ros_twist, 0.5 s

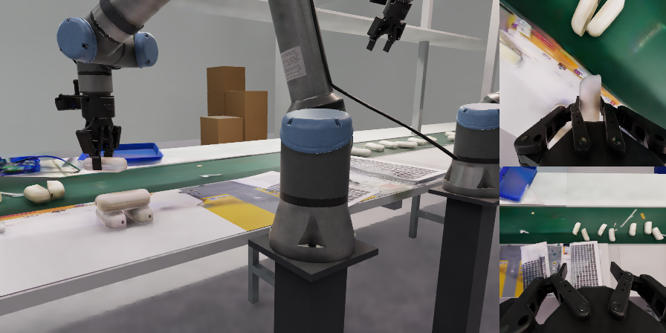R 376 -359 415, 45 0 -89, 2 -100 1, 87. L 498 532 102, 0 0 -100, 64 -77 0, 39. Camera -425 738 275, 80 -56 -20, -58 -82 0

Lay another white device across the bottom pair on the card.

right_twist: {linear: {x: 0.000, y: 0.000, z: 0.000}, angular: {x: 0.00, y: 0.00, z: 0.00}}
right_gripper: {position: 0.088}
left_twist: {linear: {x: -0.144, y: 0.005, z: 0.003}, angular: {x: 0.00, y: 0.00, z: 1.03}}
left_gripper: {position: 0.000}
